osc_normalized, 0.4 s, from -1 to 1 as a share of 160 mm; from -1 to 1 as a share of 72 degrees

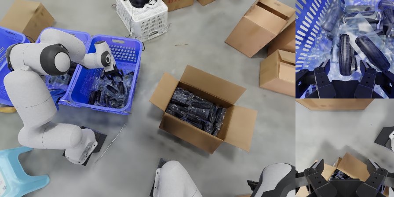R 154 -600 487, 0 -2 -100, -47 88 -2, 85. L 500 310 145, -27 -30 -91, -55 83 -12, 60. Camera 115 -107 1134, 31 12 -94, 36 -93 0

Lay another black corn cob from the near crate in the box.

[0.000, 0.000, 0.000, 0.000, 0.000, 0.000, -1.00, -0.008, -0.010, -0.026, 0.000, 0.000, 0.000, -0.40]
